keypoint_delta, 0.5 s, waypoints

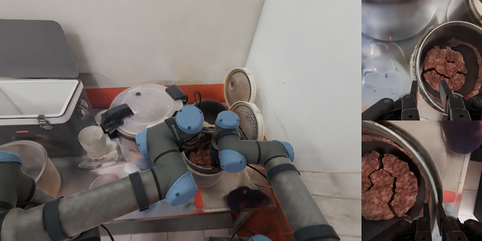R 159 763 426, -1 100 0, 21 0 -98, 11. L 40 654 452, 3 94 35, 88 -19 43, 30. Camera 999, 1 73 68, 100 -1 0

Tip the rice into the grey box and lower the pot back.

R500482498502500493498500515 L500499499504500502496502498
